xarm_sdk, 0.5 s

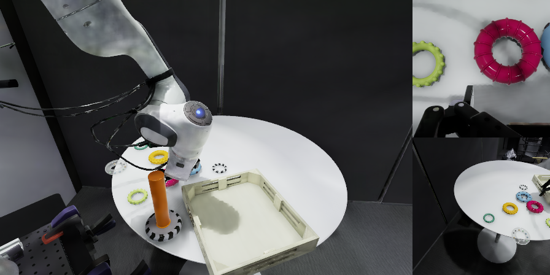R 499 8 44, 6 46 -88, 99 -13 1, 88. Camera 185 -484 536, 60 63 -49, 72 -69 0
arm.set_servo_cartesian([499.5, 7.9, 44.4, 179.6, -27.8, 82.8])
arm.set_gripper_position(850)

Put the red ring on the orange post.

arm.set_servo_cartesian([500.7, 6.3, 40.6, 180.0, -28.0, 83.1])
